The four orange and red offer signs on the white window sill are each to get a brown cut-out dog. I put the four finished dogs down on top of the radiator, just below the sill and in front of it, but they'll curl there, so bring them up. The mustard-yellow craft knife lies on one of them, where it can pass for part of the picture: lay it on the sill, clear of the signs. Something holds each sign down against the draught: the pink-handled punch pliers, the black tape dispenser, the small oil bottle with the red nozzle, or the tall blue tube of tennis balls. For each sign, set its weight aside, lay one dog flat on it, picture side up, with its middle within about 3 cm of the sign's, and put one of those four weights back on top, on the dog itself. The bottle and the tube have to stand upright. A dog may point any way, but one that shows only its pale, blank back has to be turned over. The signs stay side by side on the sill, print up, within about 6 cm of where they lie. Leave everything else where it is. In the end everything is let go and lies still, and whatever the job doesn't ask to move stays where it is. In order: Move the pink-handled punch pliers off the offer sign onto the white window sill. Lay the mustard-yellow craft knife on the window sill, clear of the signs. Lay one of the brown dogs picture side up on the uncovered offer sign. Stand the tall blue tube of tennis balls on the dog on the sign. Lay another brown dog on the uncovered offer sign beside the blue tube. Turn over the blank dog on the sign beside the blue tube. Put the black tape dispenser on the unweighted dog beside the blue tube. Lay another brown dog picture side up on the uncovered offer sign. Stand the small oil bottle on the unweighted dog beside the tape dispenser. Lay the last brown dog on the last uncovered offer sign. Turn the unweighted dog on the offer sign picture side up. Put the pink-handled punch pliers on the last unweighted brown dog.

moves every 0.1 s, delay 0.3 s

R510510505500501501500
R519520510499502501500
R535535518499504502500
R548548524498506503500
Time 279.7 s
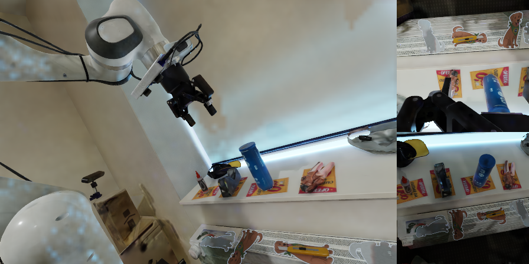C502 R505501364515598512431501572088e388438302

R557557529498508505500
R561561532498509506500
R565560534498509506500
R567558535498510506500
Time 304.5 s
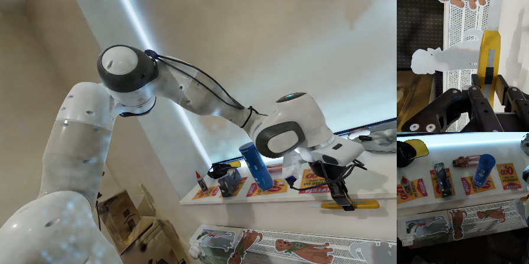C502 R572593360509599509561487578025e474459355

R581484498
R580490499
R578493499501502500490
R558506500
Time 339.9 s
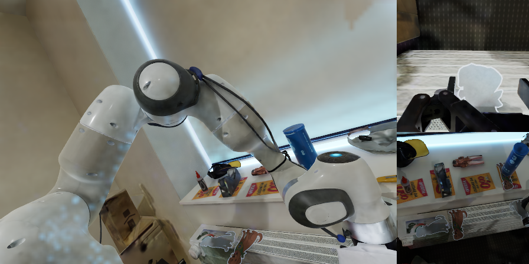C502 R555636334498600499425499566078e490479343

R506509502501500497500
R505506502501500497500
R504504502
R504503501
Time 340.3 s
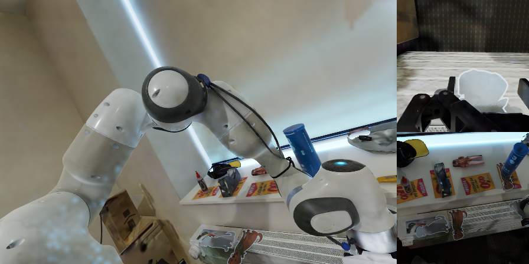C502 R556641333498600499425499566078e491483343

R503503501
R503503501
R502503501
R501502500
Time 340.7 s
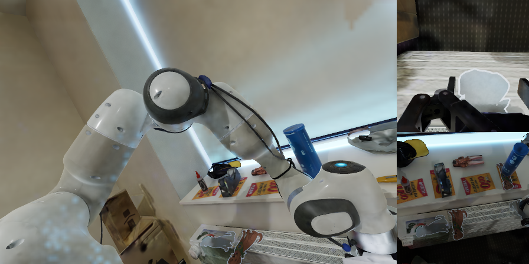C502 R556641334498600499425500566078e492483343

hold
hold
hold
hold
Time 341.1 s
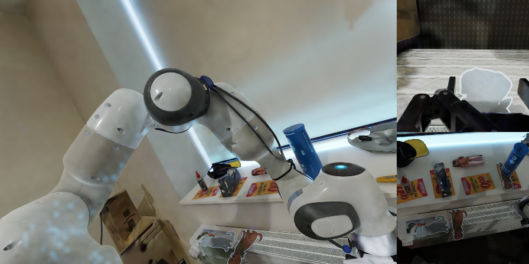C502 R557642334500600499425500566078e492484342

R500499500500499500460
R500499500500500500460
R500499500500500500460
R500499500500500500460
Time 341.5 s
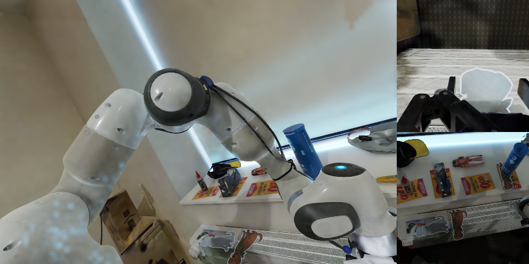C502 R557642334500600499425500566078e492484342

R499500500500500500460
R499500500500500500460
hold
hold
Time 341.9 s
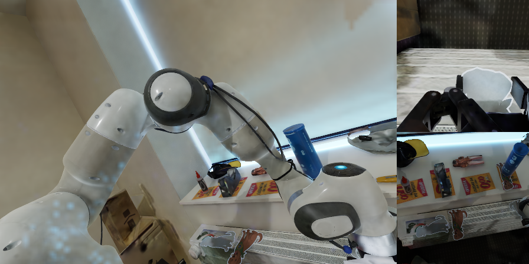C502 R557642334500600499425500566061e492483342

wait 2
R496486497
R493473494
R482452492500498501490
R472434491500496501490
R461421492500495501490
R453414495501494502490
R448413501501493502490
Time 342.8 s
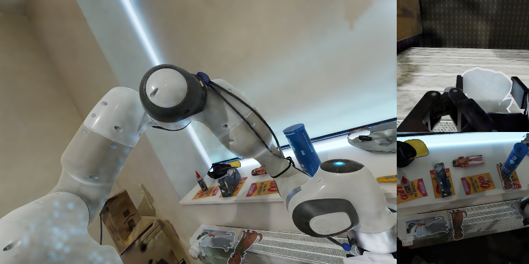C502 R557638333501600499424501565061e490479341

R446414507500492503490
R449421523500491503490
R454428538500491502490
R462440556500492502490
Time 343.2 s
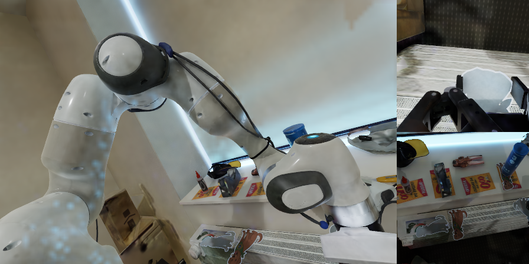C502 R549617331502600500420502560061e480461340

R469451566500493502490
R476463571500494502490
R483471572499494502490
R488478571499495502490
